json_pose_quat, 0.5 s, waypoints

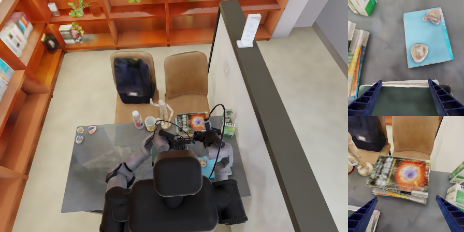R 437 -222 224, 79 11 -60, 16 -99 2, 103. L 332 -118 135, 1 -65 -76, -100 -1 -1, 83. Camera -90 -12 1336, 50 -3 -86, -8 -100 -2
{"right": {"position": [0.437, -0.222, 0.224], "rotation": [0.025, -0.892, -0.076, -0.446], "gripper": 0.103}, "left": {"position": [0.332, -0.118, 0.135], "rotation": [0.239, 0.667, -0.661, 0.247], "gripper": 0.083}}

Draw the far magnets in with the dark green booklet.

{"left": {"position": [0.332, -0.078, 0.148], "rotation": [0.234, 0.660, -0.666, 0.257], "gripper": 0.082}}
